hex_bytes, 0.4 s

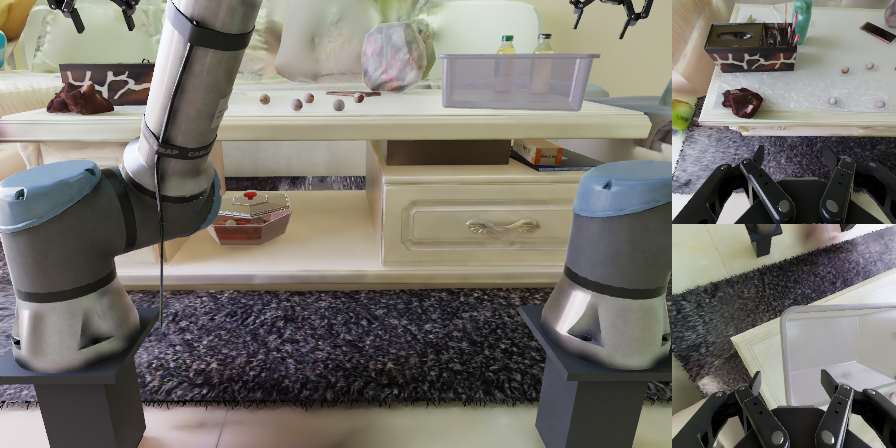R 548 -31 1086, -22 97 8, -90 -23 37, 88. L -411 -39 934, 3 89 46, 100 -4 1, 88. Camera 121, 0 34 94, 100 1 0

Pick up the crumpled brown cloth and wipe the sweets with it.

7F77F48037FC7FF7EA000800800800800800800000
